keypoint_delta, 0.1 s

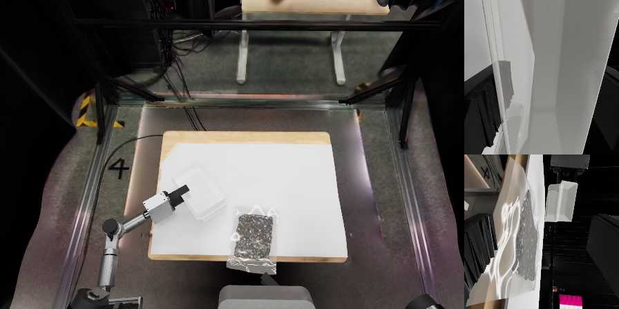R 101 1247 126, -69 10 72, -7 -99 8, 68. L -205 1192 447, 82 7 56, 4 -100 7, 53. Camera 1292, -2 89 46, 100 2 0

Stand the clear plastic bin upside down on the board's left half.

R500531493499506497499497499 L498522503499538496501458503
